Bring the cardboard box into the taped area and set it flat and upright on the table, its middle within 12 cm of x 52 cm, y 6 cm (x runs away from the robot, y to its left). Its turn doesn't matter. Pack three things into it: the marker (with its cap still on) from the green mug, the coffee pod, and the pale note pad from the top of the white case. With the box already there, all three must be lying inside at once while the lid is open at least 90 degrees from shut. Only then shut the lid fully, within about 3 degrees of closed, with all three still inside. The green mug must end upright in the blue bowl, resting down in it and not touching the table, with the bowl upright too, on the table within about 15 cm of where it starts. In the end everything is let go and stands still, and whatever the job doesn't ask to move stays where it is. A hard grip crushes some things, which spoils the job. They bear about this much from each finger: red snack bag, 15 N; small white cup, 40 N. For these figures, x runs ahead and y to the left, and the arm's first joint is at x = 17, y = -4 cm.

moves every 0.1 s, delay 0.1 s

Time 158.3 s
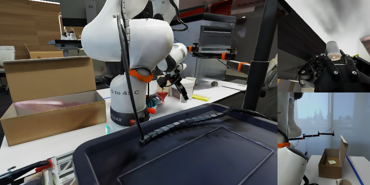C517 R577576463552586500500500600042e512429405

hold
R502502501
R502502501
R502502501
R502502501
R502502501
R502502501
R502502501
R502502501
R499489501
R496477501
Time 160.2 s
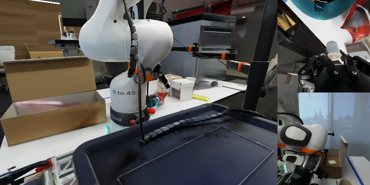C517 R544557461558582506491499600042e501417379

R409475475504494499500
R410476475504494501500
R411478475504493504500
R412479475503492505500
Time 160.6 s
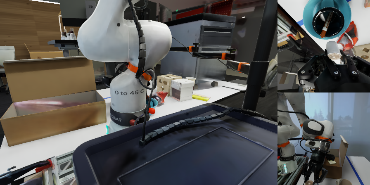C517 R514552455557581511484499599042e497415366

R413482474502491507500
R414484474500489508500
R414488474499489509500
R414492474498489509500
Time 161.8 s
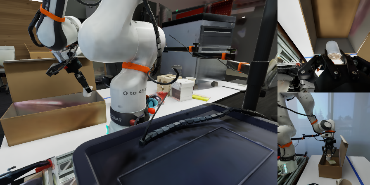C517 R439557429537591519455499590042e486416366

R456571495
R469568500
R479556503
R484546505
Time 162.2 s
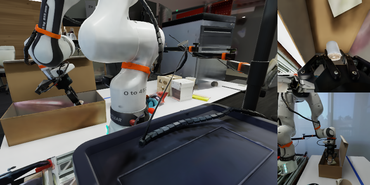C517 R429575425537591517454502589042e471422383

R487534506501501503500
R488527505502500503500
R489517505502500503500e484510505
R490511504503500503500e488506500
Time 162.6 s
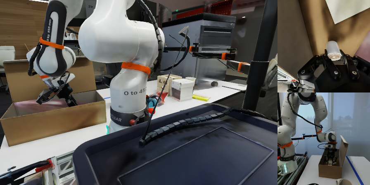C517 R428585426537591516454503589042e465427391

R490506503503500503500
R490503502502501503500
R491503503502501503518
R492503503502501503518
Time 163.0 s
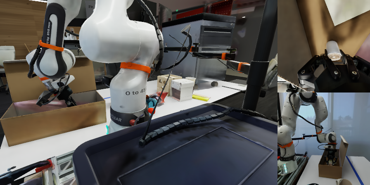C517 R427587426537591517454503589044e463428391

R494503502502501503515
R496503501501501502506
R498502501
hold
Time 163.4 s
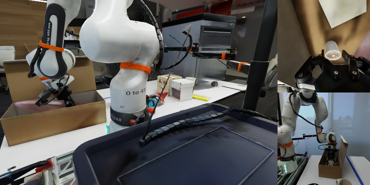C517 R425587426535592517455501589061e462429391

hold
hold
hold
hold
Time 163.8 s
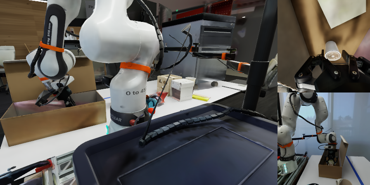C517 R425587427535592517455500589061e463428390

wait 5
R500489500
R500478500
R503460500
R508444500500501499500
R527431502501504496477
R546424504502507495477
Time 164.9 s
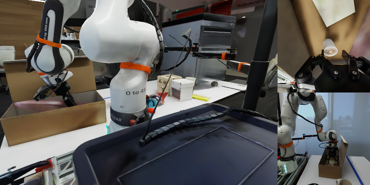C517 R424578429535592518457499590058e468424385

R567430507503511493480
R580438509503514492489
R589449511503517491500
R592457512502519491500
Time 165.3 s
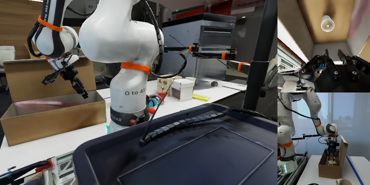C517 R442560435544588518470496595037e480418375

R592467513500521491500
R591473515499522492500
R590480517498523493500
R590485520497524494500
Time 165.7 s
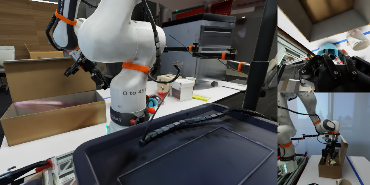C517 R468552443553584507494495600037e489416370

R588490520496525496500
R585493521495526498500
R574502516495522499500
R564511512495518500500
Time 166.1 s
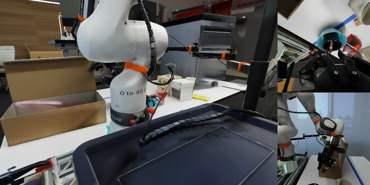C517 R494551450554584491521496598037e493416373

R545518504496511499500
R529522500496505500500
R513517499497501500500
R505510499
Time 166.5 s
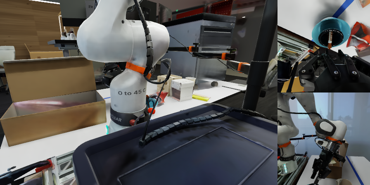C517 R506556450553583484531499595037e493417378

R501504500
hold
hold
hold
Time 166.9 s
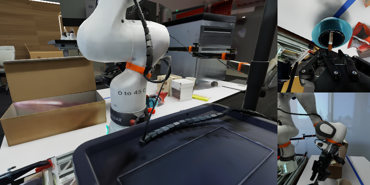C517 R506557450554583483531500595037e493417380

hold
hold
hold
hold
hold
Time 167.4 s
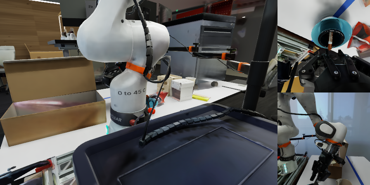C517 R506557450553583483531500595037e493417380

hold
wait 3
R500507500500504500500
R500514500500507500500
R502529499500509500500
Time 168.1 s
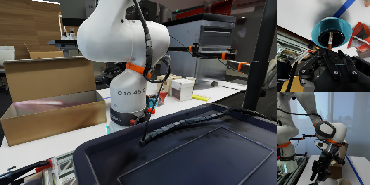C517 R506557450553583483531500595037e492418381

R504543499500510500500
R509545497500508500500
R513542495500506500500
R515533496501504499500
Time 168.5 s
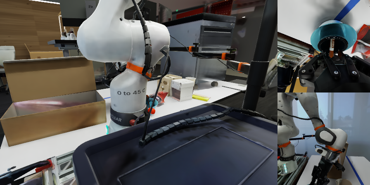C517 R507567449551583479536502593037e490420389

R515525497502503498500
R511514499502502498500
R506506500502502498500
R504501501503502499500
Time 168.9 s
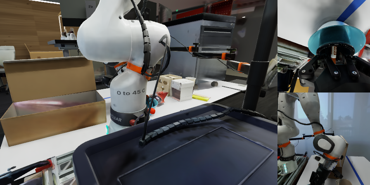C517 R511575448551583477537503593037e489423396

R503499502503502499500
R503499502503502499463
R504499501503502498463
R503499501502501499466
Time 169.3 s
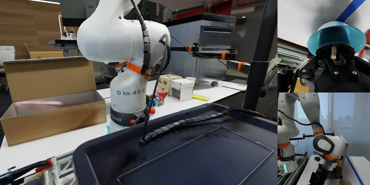C517 R511576448551583477538502592030e489423396

R501499500501500499475
R501489498501500500484
R502478498500500500484
R503462497500500500484
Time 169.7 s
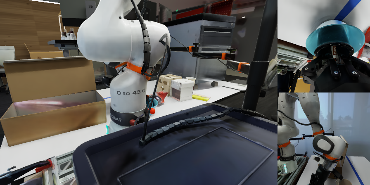C517 R512575449551583478539500592016e489423395

R504447494
R504438491
R503436488
R500446485498499502490
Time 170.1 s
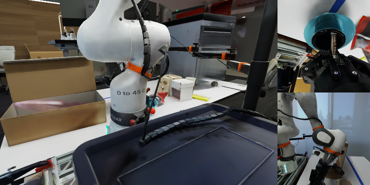C517 R515561451553582480539497592016e493419386

R498457483497499502490
R497473483497499502490
R496485484496499502490
R495492485496499502490
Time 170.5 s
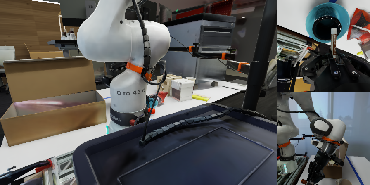C517 R515552451553583482539496592016e496416376

R495495487495500502490
R495495488495500502490
R496495489495500502490
R496495492497499501490
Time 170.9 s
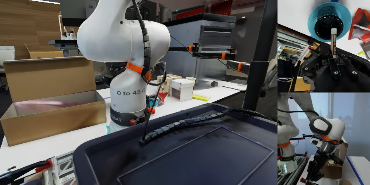C517 R515552449552583480539498592016e496416375

R498495495
R499497497
R500499498
hold
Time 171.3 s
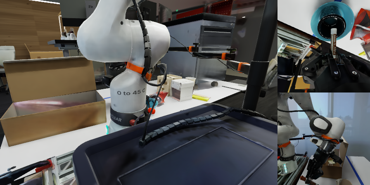C517 R514550447552583479538500592016e497416373

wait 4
R499488501
R497476501500499501490
R484460502500493503490
R471448504500488506490
